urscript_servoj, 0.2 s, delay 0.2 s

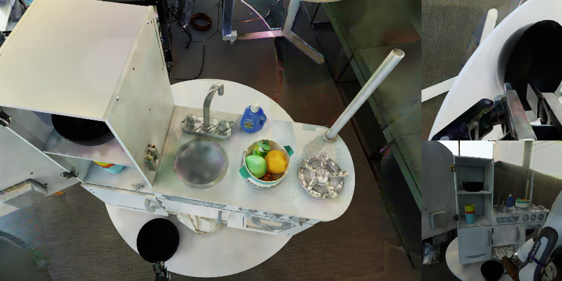R joints 4 17 16 -155 12 204 75, 505 163 121, 53 17 -83, 77 31 55, 24. Camera 479 -10 1210, 45 0 -89, 0 -100 0
servoj([0.0719, 0.2903, 0.2787, -2.6998, 0.2016, 3.5664, 1.3030])
rq_move(185)

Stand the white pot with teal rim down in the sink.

servoj([-0.0599, -0.1352, 0.2777, -2.7346, 0.1268, 3.1638, 1.0036])
rq_move(186)
